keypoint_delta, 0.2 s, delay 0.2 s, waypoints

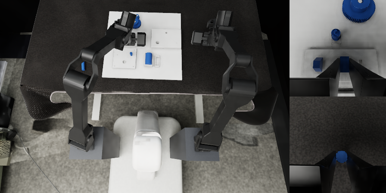R 311 798 533, 7 84 54, 99 0 -14, 13. L -90 809 546, 2 84 54, 100 0 -4, 9. Camera 838, 0 96 29, 100 0 0

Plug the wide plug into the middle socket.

R498468498505500499493500501 L501500500513500500485500501
